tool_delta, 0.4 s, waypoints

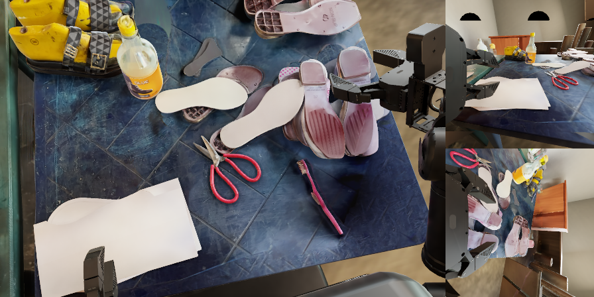R 262 640 416, -42 59 69, 86 2 51, 108. L -226 694 27, -24 50 83, 14 87 -48, 44. Camera 807, 0 94 34, 100 0 0

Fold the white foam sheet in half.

done
